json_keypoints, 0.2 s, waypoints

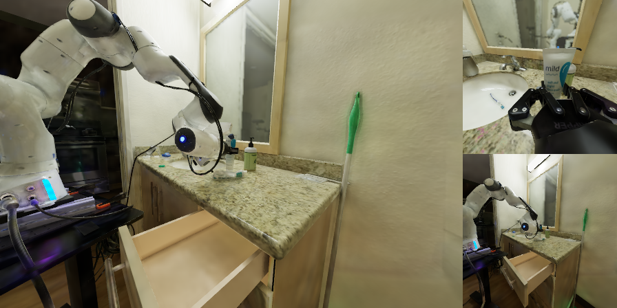R 490 -507 108, 98 0 -21, 0 -100 -1, 46. Camera -176 -797 202, 91 39 -14, 40 -92 3
{"arm": {"points": [372.2, -507.3, 133.0, 489.5, -473.8, 108.3, 489.6, -539.8, 107.9]}}

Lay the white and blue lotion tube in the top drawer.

{"arm": {"points": [370.9, -506.6, 137.9, 488.2, -493.0, 113.1, 488.3, -519.3, 113.0]}}
